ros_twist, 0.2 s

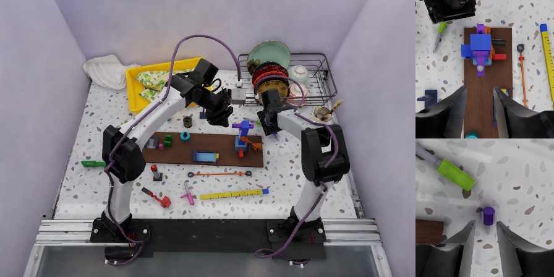R 401 -272 35, 47 -18 -86, 24 -92 32, 28. L 341 -64 208, -2 -76 -65, -100 3 0, 36. Camera -159 8 966, 49 -1 -87, 0 -100 1

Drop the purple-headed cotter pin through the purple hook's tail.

right_twist: {linear: {x: 0.007, y: -0.007, z: -0.028}, angular: {x: 0.01, y: 0.07, z: 0.00}}
right_gripper: {position: 0.028}
left_twist: {linear: {x: 0.000, y: 0.000, z: 0.000}, angular: {x: 0.00, y: 0.00, z: 0.00}}
left_gripper: {position: 0.035}
